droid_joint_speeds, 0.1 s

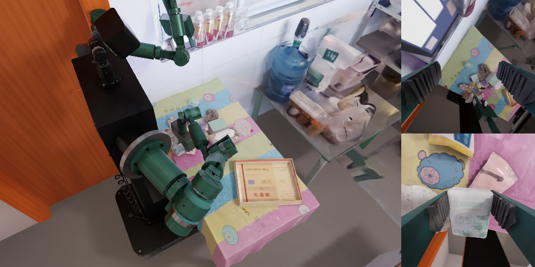R joints -51 114 20 -48 28 76 73, 202 78 33, 4 11 -99, 15 -98 -10, 53. L joints 8 107 -118 -108 77 143 17, 397 434 397, 28 -1 -96, 60 -78 18, 80. Camera -75 -649 1230, 27 52 -81, 89 -46 0

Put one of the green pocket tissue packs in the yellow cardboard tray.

[0.00, 0.00, 0.00, 0.00, 0.00, 0.00, 0.00, 0.85, 0.00, 0.00, 0.00, 0.00, 0.00, 0.00, 0.00, 0.00]
